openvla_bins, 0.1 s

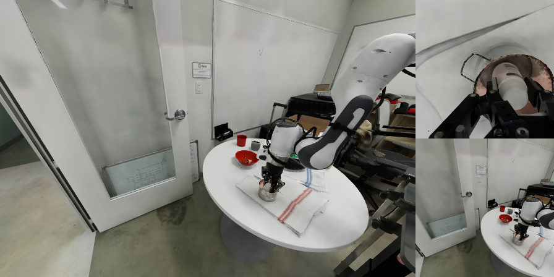R 305 250 666, -1 90 43, 29 42 -86, 36. Camera 577, 1 -89 -45

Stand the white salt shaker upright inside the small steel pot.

128 128 128 128 128 128 0
